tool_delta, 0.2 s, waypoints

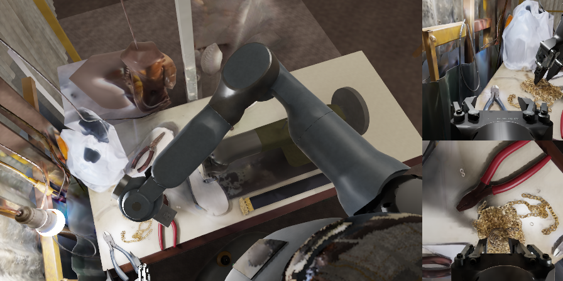R -228 913 181, -27 95 15, -48 0 -88, 35. L -253 887 16, -57 37 73, 79 0 62, 73. Camera 939, 0 92 40, 100 0 0

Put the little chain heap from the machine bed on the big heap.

R499501498500500500516 L500500500500500500501
